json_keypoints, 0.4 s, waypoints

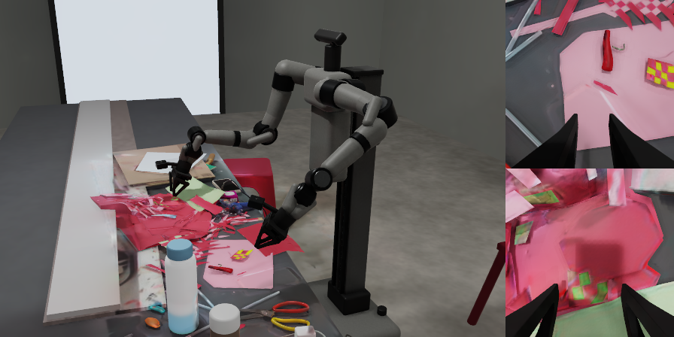R 551 -220 40, 41 0 -91, 0 -100 0, 52. L 441 457 129, 56 -32 -77, -50 -87 0, 26. Camera 913 1701 841, -32 -88 -34, -94 34 0
{"right": {"points": [501.3, -219.7, 149.2, 550.5, -183.7, 39.7, 550.6, -256.0, 39.9]}, "left": {"points": [374.3, 495.3, 221.0, 429.4, 436.7, 129.0, 452.5, 476.9, 128.9]}}

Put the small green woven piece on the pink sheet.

{"right": {"points": [500.9, -222.6, 129.3, 549.1, -184.7, 19.8, 550.5, -257.7, 19.5]}, "left": {"points": [374.3, 495.3, 221.0, 429.0, 436.2, 129.0, 452.9, 477.7, 128.9]}}
